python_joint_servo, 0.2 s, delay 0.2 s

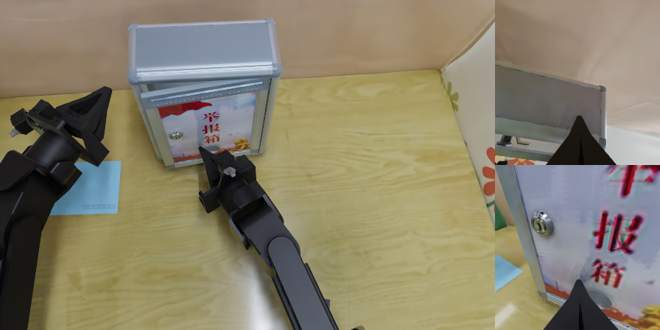R joints -27 12 28 -64 -21 12 4, 599 -75 92, 85 51 -17, 51 -86 0, 0. L joints 32 -1 -9 75 113 23 -18, 638 61 233, 84 -54 0, 15 24 96, 0. Camera 308 -105 764, 37 -6 -93, -6 -100 5
right.servo_j([-0.473, 0.204, 0.488, -1.112, -0.362, 0.213, 0.065])
right.gripper.move(0.000)
left.servo_j([0.561, -0.023, -0.152, 1.313, 1.967, 0.401, -0.322])
left.gripper.move(0.000)

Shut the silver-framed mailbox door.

right.servo_j([-0.530, 0.169, 0.493, -1.023, -0.352, 0.216, 0.041])
left.gripper.move(0.001)
